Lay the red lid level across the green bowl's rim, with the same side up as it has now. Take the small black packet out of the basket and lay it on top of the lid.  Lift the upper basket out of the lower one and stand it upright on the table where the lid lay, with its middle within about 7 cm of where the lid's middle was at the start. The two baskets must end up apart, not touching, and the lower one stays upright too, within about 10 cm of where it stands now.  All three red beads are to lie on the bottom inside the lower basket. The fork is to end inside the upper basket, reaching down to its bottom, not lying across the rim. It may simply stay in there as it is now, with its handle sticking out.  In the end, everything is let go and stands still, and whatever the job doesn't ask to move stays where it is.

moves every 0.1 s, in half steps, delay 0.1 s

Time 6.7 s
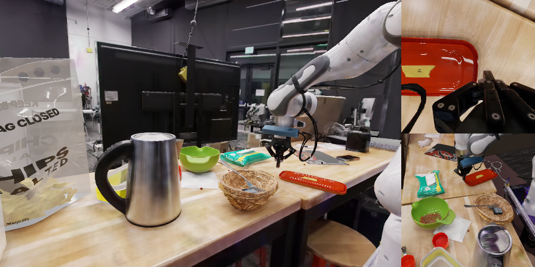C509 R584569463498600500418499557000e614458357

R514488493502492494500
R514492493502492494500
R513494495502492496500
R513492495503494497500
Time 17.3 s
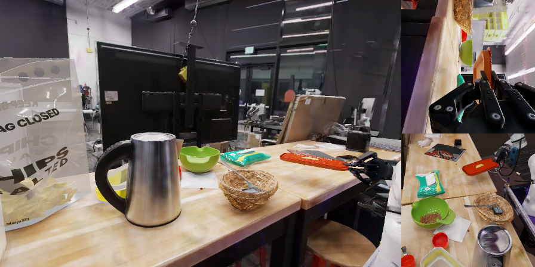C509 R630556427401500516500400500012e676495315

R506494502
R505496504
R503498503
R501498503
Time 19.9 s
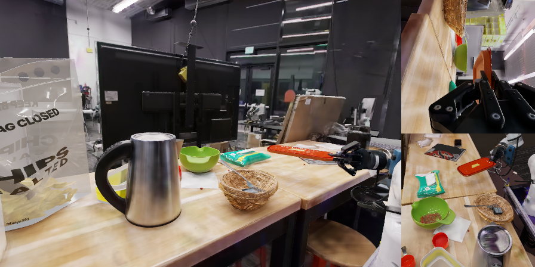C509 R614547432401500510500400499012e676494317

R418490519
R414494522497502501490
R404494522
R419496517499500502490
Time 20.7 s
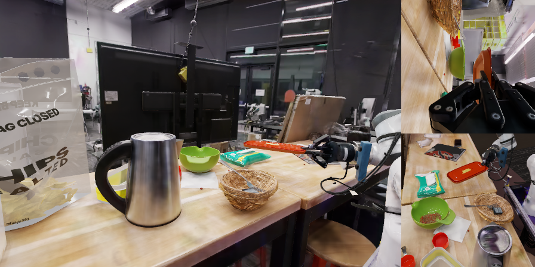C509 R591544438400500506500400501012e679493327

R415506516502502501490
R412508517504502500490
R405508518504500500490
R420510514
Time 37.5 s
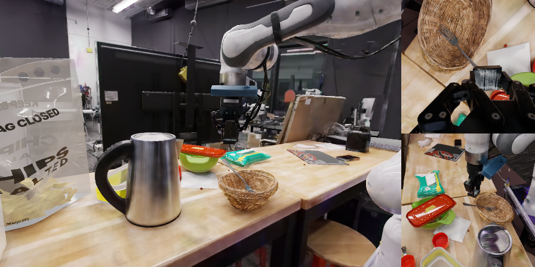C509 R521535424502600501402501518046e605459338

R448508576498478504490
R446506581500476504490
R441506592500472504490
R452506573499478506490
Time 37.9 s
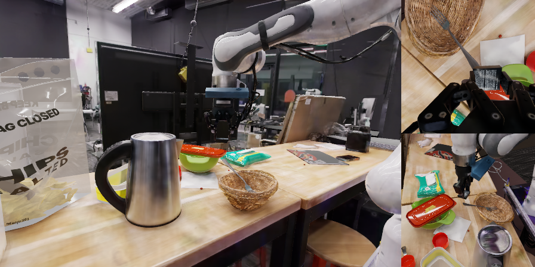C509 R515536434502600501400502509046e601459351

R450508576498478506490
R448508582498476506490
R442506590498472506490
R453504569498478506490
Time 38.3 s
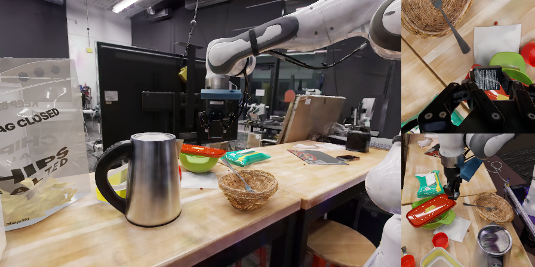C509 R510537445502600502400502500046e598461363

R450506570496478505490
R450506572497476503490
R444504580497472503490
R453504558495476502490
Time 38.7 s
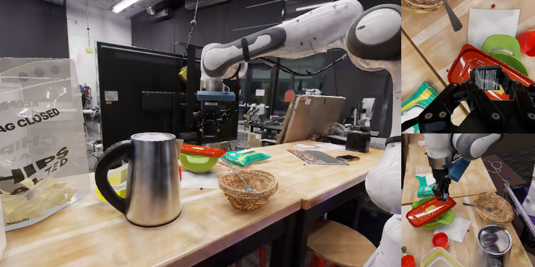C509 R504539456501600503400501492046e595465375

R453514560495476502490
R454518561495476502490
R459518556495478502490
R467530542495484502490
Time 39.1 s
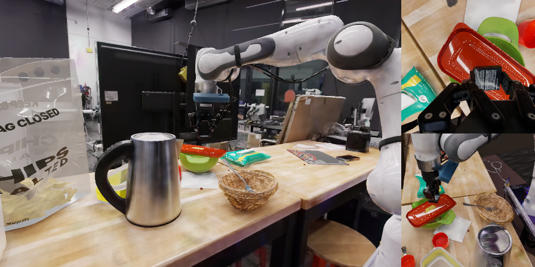C509 R499541464501600502401501484046e591471385

R475536528497488503490
R484538517497490503490
R486526512498490504490
R487520510500490504490
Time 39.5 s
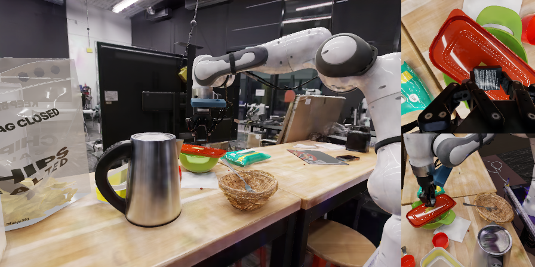C509 R498547467501600499402501482046e589475390

R487518510502492505490
R489518511503492503490
R490520509503492503490
R490522509503492503490
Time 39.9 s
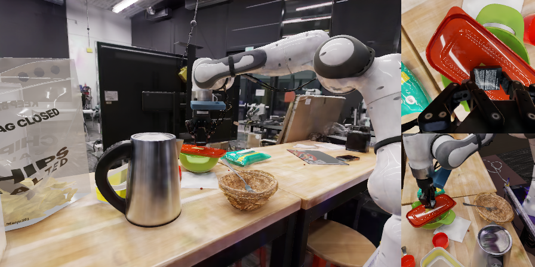C509 R497549467502600499402501481046e588476391

R491524507505492504490
R492522508505494504490
R496516505503494503490
R496510505503494503490
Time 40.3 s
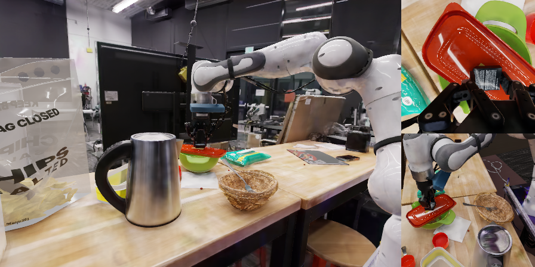C509 R497551467501600499402501481046e588476391

R496508505503494503490
R496506505503494503490
R496506505503494503521
R497506503503494503521
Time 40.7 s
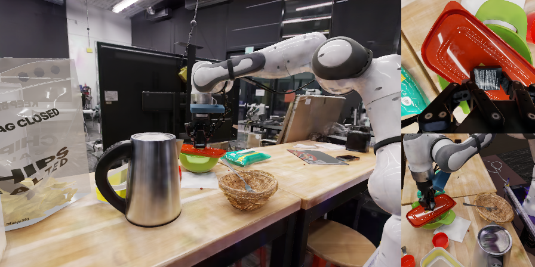C509 R496551468501600500402501480046e588476391

R500506500501496503521
R502504496499498502515
R502498496500498500506
R502494494
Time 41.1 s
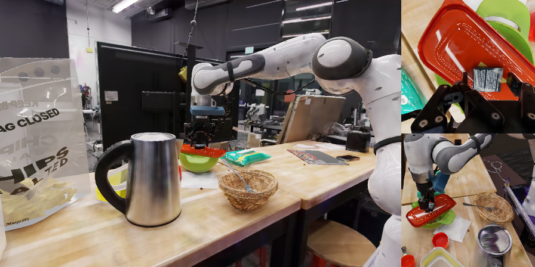C509 R496553468500600500402500478067e588476391

R502492496
R502494496
R502496496
R502498496
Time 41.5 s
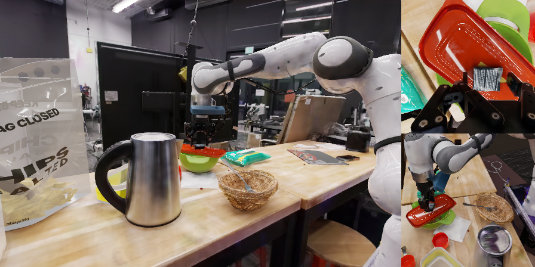C509 R496552468500600501403500477067e588476391

hold
hold
hold
hold
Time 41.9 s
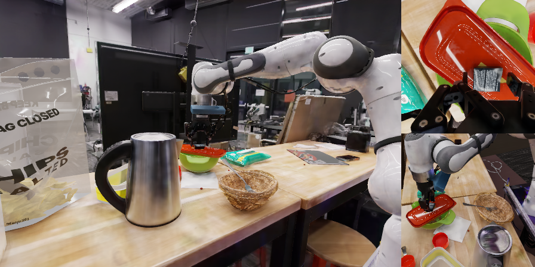C509 R496552468500600500403500478067e589475390

R501488498
R501474498
R504452486500500500463
R507434473499500497463
R515442445499498493465
R519458425500496489475
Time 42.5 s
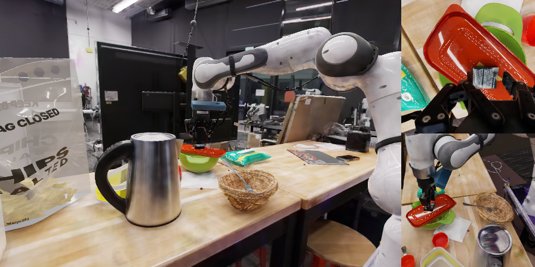C509 R497545465500600501403500478045e589473387

R522478418500494489485
R528492410501494487495
R532500405501496487500
R536502400503496488500
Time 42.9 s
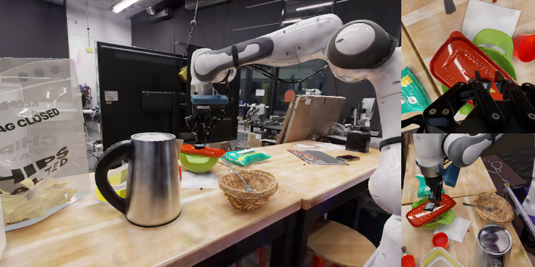C509 R498542453504600501404504474029e591468379

R529500423502498490500
R529500423504498491500
R526500420506498492500
R525502411507498490500
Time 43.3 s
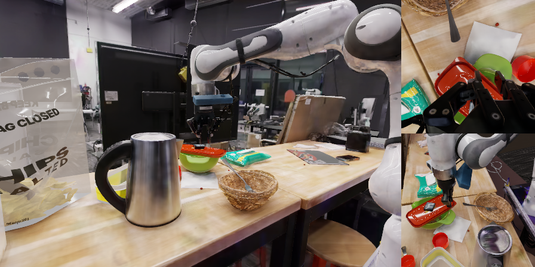C509 R502543441509600501405509471029e594464370

R518500427506498492500
R519498425506498492500
R519500421506498492500
R521500411506498492500
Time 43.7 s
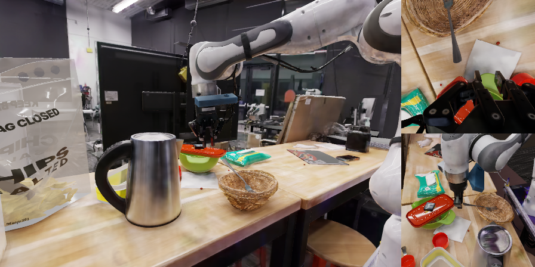C509 R505543429513599503406513468029e596461361

R516498426506500492500
R520496424508500492500
R519496419507500490500
R521498409507498490500
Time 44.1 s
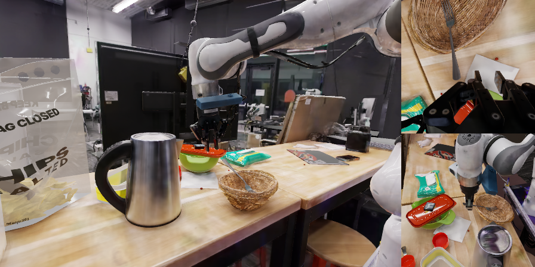C509 R508543418516599505407517466029e598459353

R519496425506500492500
R520496422507500490500
R522494418507500490500
R522496407507498488500
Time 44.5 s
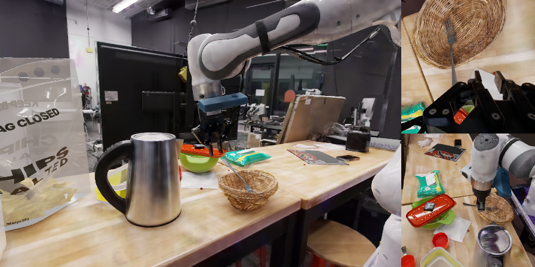C509 R511543407520598507409521465029e601459344

R517494425507498490500
R516498422507498488500
R512502420508498486500
R509506417508496486500
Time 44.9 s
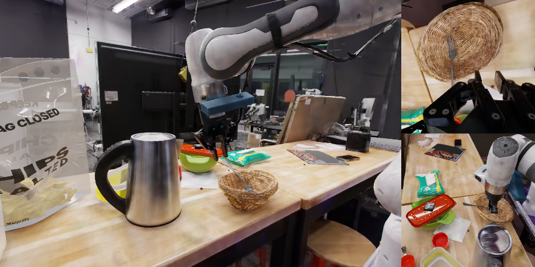C509 R513544395524596510411526463029e603459338

R506504429507496488500
R498508443508496486500
R493510456508496486500
R488514467509496484500
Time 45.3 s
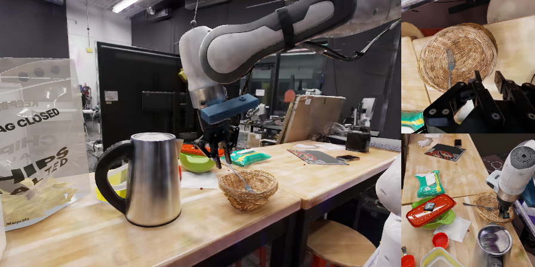C509 R514546385529595512414532460029e604459335

R484514476511496485500
R482512481510496487500
R480508485507496490500
R479504489507496490500
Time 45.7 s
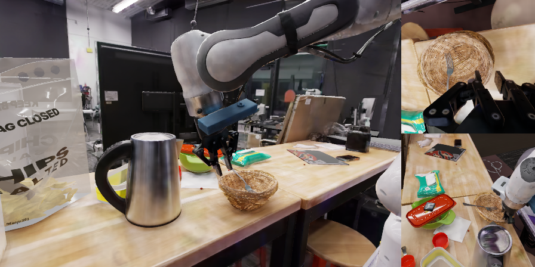C509 R514549382534593516417537459029e603459336

R475504492507496490500
R473504493507496490500
R470500494506498492500
R472494495505498493500
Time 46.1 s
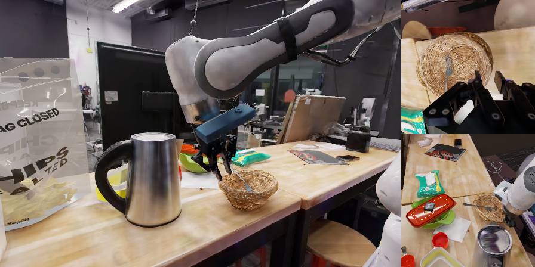C509 R514552381537591519419541458029e601459338

R473488497
R475484498
R477484497
R477484497
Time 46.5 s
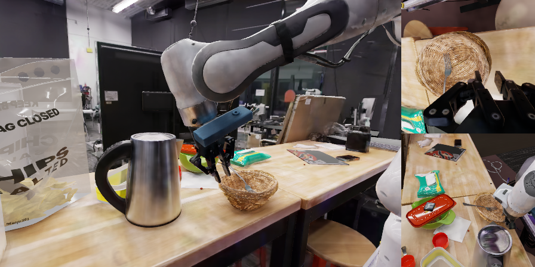C509 R513552381538590520420543458029e599459340

R479486498
R483490499
R491496501
R496498500
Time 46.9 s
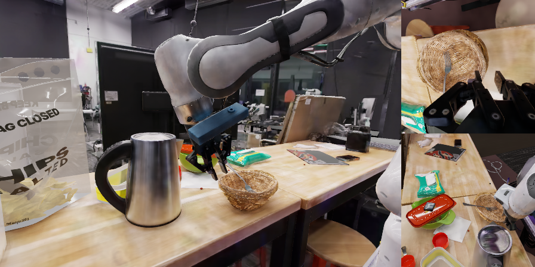C509 R510550381538590521420544458029e598459343

hold
hold
hold
hold
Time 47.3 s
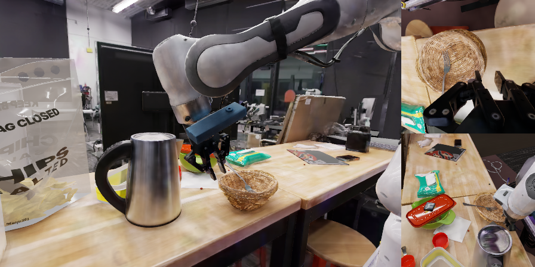C509 R510551380538590520420543458029e597459344

R504500502
R504500502
R504500502
R504500502
R504500502
R507508503
R510516507
R516528509
R519538512
R518542514
R515542515
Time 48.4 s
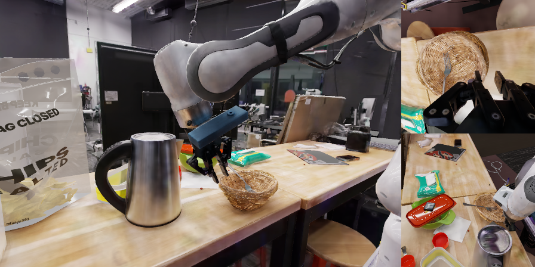C509 R512554381540589520421545458029e597459344

R512536514
R510532513
R506522511502498505500
R502514510502498505500
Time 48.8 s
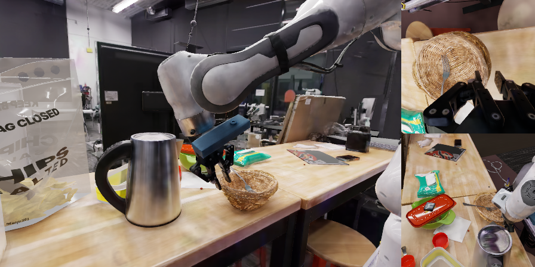C509 R514558382541589519421545458029e598459344

R501508509502498505500
R499506508502498505500
R499506508502498505471
R499508508500498504471
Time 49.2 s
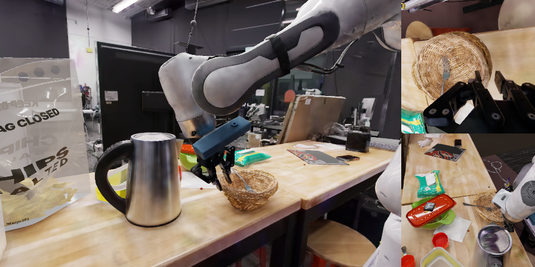C509 R514559382540589520421545459028e598459343

R499506506500498504473
R500504504499498502483
R500502500499498502493
R501500498497498501495
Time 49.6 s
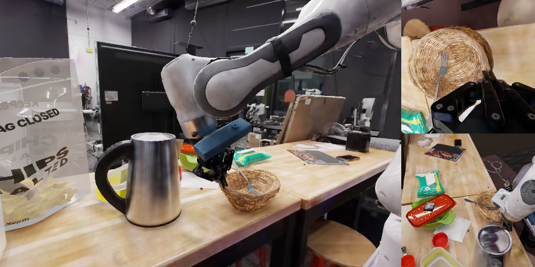C509 R514559383539590521420544459005e598459342

R499500497497498501495
R500500496497500501495
R498500495
R498500495
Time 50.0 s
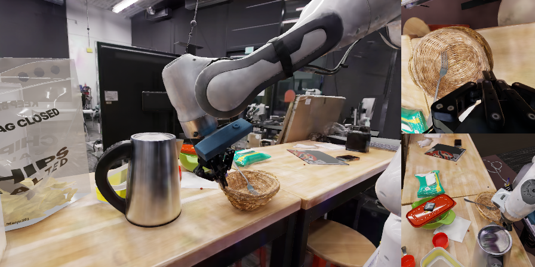C509 R514559383538590521420544458005e599459342

R498500495
R498502495
R498492495
R500482496
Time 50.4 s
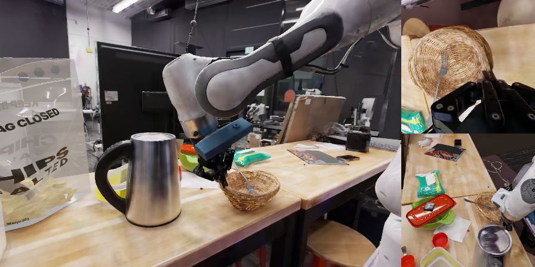C509 R514559383538590521420543458005e599459341

R499460497
R500440500
R500414500
R503394499
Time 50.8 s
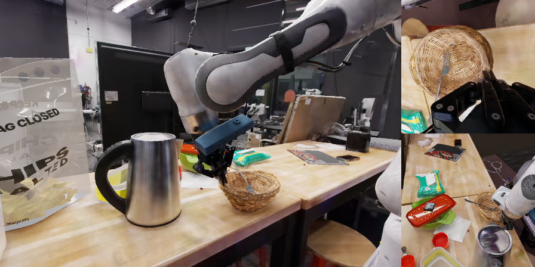C509 R514555383536591520419541458005e600459339

R504388500
R505386498
R505408498
R505428498
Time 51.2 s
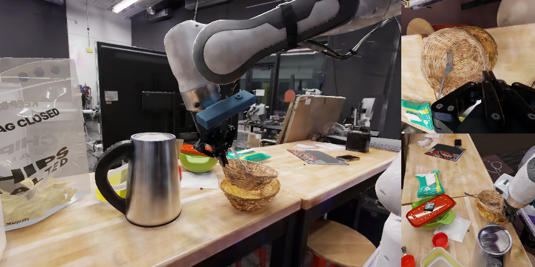C509 R514540383536591521419541458004e602459336

R506454501499500493496
R506472501499500493496
R506482502499500493496
R506486502498502495496
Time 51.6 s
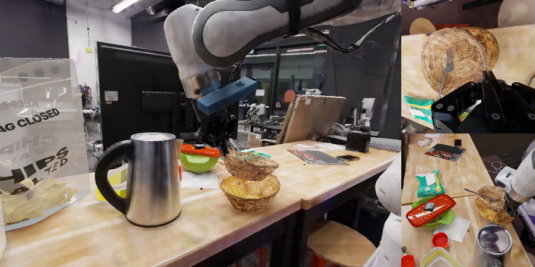C509 R514536382536591521419542458004e603459335

R506486502
R506486502
R503488503
R499494502
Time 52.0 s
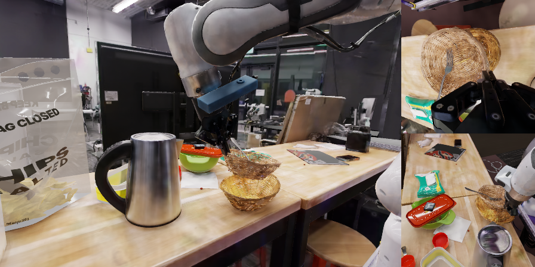C509 R515535382537591520420542458004e603459335

R497498503
R497502503
R498502504
hold
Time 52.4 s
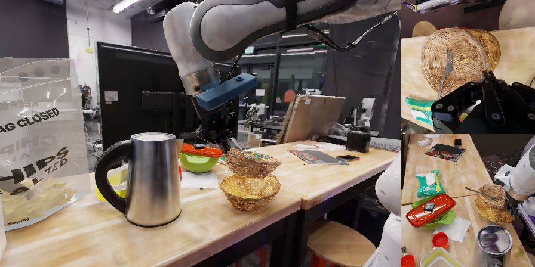C509 R514535382538591519420542458004e602459336

hold
hold
hold
hold
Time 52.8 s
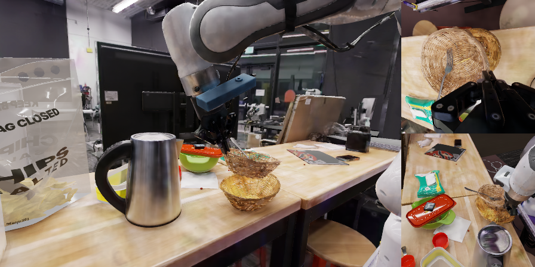C509 R514535383538590520420543457004e602459337

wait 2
R509500508
R518502519503500499496
R537506540503500497496
R554510556504500495496
R558512553504498495496
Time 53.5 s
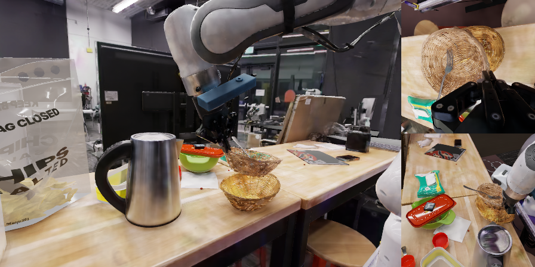C509 R517535387539590520420544459004e602459337

R564514558504496495496
R568516564506494496496
R567518568505494498496
R569518573507494499496
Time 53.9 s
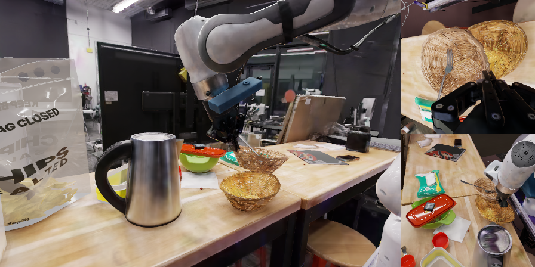C509 R525536396543588520421547460004e604459335

R572520576507494499496
R569518573507494499496
R571520574505494498496
R571520574505494498496
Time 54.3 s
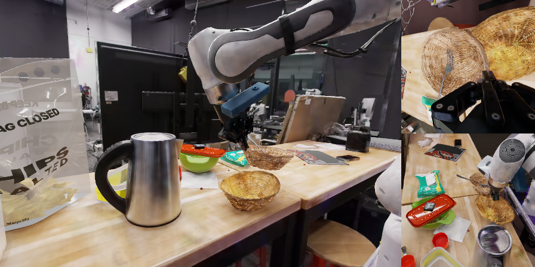C509 R535537406545587521422550461004e606459334

R568518570505494498496
R570518571505494498496
R571518574505494498496
R568518570507494499496
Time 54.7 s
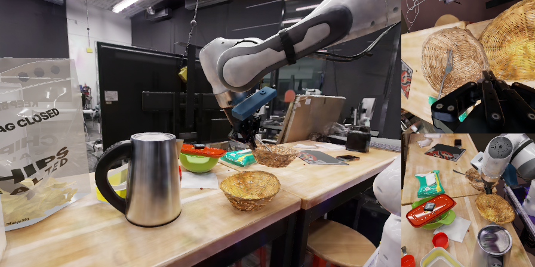C509 R544539416548585522424552462004e607459333

R570518571505494498496
R570518571505492498496
R567518568505492498496
R569522568505492498496
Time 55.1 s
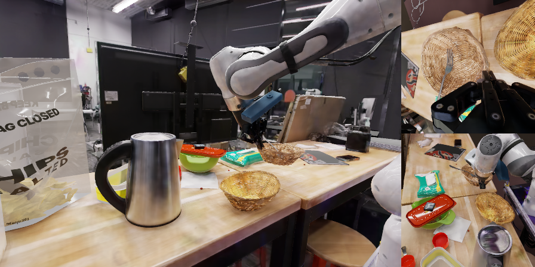C509 R553541427550584523425555463004e608459334

R569526568506494496496
R563526562505494498496
R559538560505494498496
R557550561503492497496
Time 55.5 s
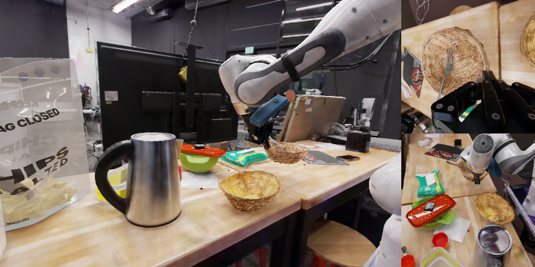C509 R563543437552582525426557465004e608459335

R544548549503492499496
R537564542501494498496
R531570535500494500496
R523564527
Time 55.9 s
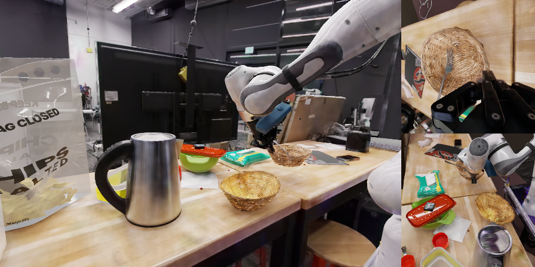C509 R569550443553581526428559464004e607458338

R518564523
R516558520
R512552518504498502496
R511546515
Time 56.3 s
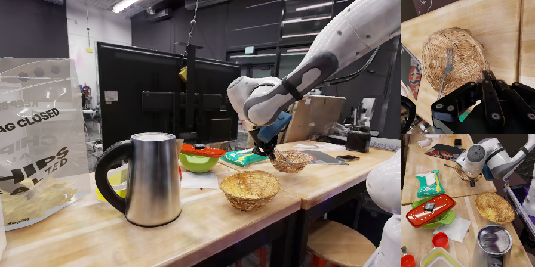C509 R571557446554580526429560463004e606458341

R507540509
R504536506
R502534505
R503528503
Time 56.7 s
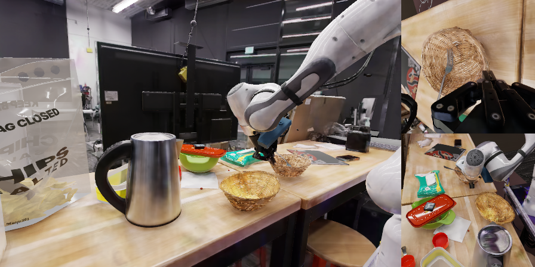C509 R572561446554580526429560463004e605458344

R503528503
R503528503
R503528503
R501524503
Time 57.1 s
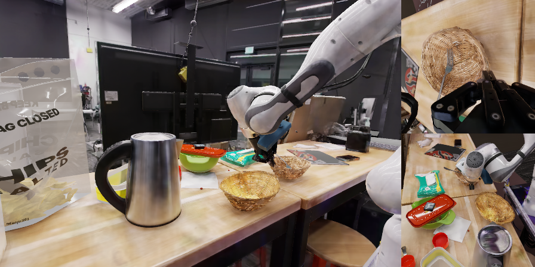C509 R572563447554580526429560463004e605458345

R501520503
R501516503
R501514503
R501514503503498503526
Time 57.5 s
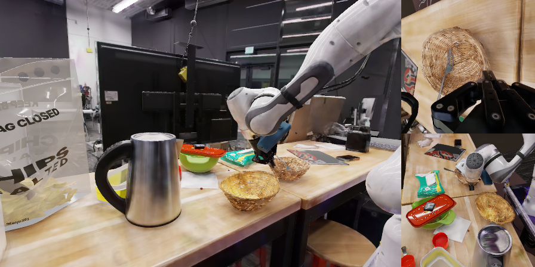C509 R572565447554580526429560463004e605458346

R504512502504498502526
R503506499504498502524
R502504496502500501515
R502500496502500501506
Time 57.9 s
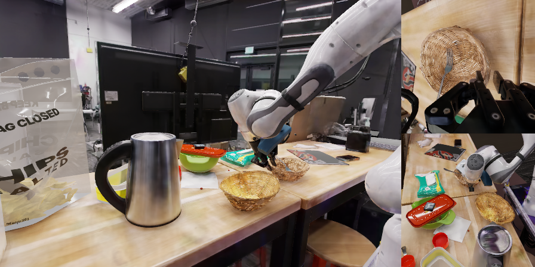C509 R572566447553580528428560464030e604458345

R503496497
R503494499
R503496499
hold
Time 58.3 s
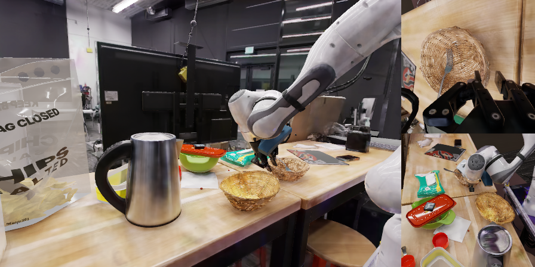C509 R572566447553580528428560464030e604458345

hold
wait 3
R491490496
R484478491
R481448494497502503500
